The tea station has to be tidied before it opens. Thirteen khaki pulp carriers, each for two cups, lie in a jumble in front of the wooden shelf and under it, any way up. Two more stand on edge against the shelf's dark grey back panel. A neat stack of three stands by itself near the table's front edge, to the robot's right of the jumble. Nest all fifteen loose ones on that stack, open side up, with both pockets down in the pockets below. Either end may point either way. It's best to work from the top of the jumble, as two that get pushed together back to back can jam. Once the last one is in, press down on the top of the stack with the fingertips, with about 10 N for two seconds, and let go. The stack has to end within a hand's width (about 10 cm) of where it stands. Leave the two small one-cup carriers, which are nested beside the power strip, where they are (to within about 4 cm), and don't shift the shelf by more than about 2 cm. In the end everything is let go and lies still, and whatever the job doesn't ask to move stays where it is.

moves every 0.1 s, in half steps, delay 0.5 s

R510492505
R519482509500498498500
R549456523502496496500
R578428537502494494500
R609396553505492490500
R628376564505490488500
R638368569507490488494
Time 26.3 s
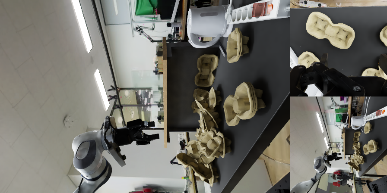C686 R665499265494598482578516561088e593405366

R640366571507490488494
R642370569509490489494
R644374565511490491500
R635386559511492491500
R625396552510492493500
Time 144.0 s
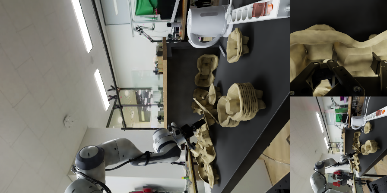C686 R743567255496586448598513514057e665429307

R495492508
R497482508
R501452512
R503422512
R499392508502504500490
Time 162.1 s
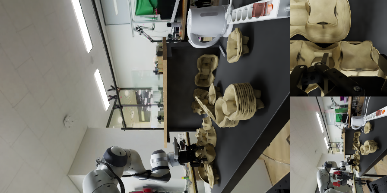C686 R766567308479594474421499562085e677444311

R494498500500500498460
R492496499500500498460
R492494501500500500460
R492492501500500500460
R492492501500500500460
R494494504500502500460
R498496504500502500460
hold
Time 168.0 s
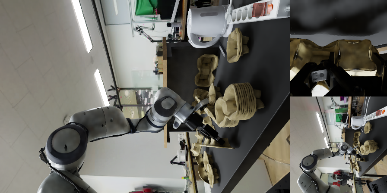C686 R689565282490574566401502484066e622428278

R493500490496494502500
R493492484496494502500
R498466472
R501442460
R499420450e475480512
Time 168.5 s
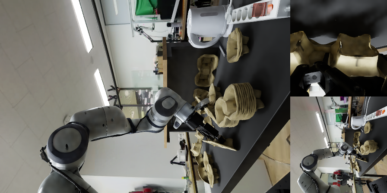C686 R689565282490575566401502483083e622428278

R496406444e473476518
R491396453491506509500
R486394467485514517500
R487378491470536530500
R489360515461554540500
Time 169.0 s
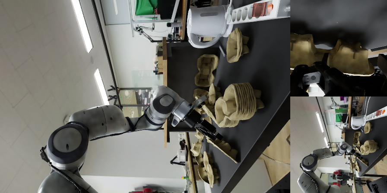C686 R691561277490575565402502482083e622427279

R486346533451574547500
R473344542441586552500
R465362542435598552500
R460382537431606550500
R456410531431612542500
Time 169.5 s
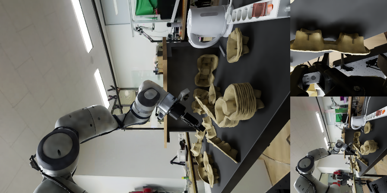C686 R696539270494581559401490504083e621417293

R458430525432616534500
R465454520434618522500
R469470518435620514500e513568763
R473490518440620504500e501586739
R475504518442622496500
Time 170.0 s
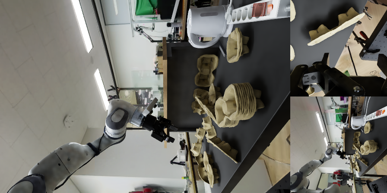C686 R699514278498594533430475567083e626403334

R475522516445622486500
R473536510443622480500
R470556506444620474500
R468568502444620468500e478654661
R468584498447616458500e473654641
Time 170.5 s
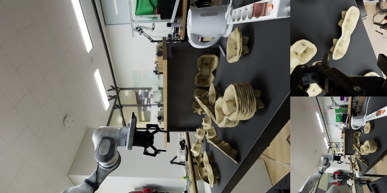C686 R701509283503600503492498600083e629409373

R468594494447614451500
R469598490453602449500
R469594482455592449500
R472566472463568460500
R476540464470550470500
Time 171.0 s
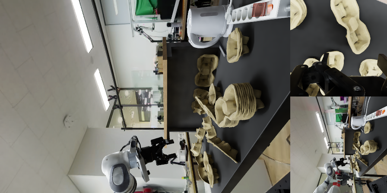C686 R704522290510595471565516574083e627428399

R479506457479530481500
R485486457485516487500
R491478459490508493500
R490480463492506495500
R490480465492506495500
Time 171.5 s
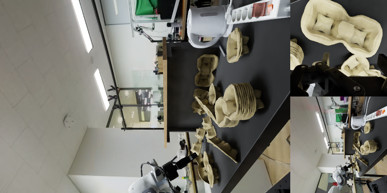C686 R702544296512583446597503526083e625447413

R490480467492506495500
R490482471492504497500
R489486477494502500500
R491490485
R494496494
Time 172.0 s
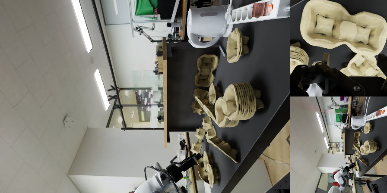C686 R702544294513582444598500522084e625453415

R496500500
R498502504
R498504506
R497504508
R497504508
